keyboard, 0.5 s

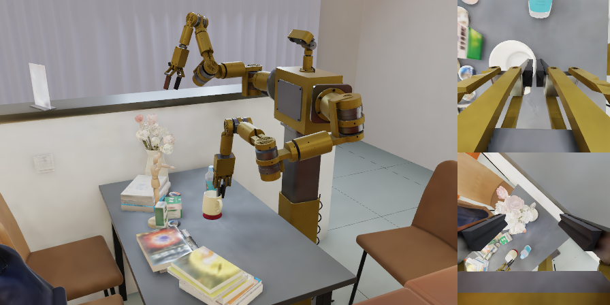R -304 443 2154, -31 95 -8, 37 20 91, 91. L -38 837 1727, -10 95 28, 94 0 33, 5. Camera 934, 0 34 94, 100 0 0

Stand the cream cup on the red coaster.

L> a2 f11 s1 j1 z30
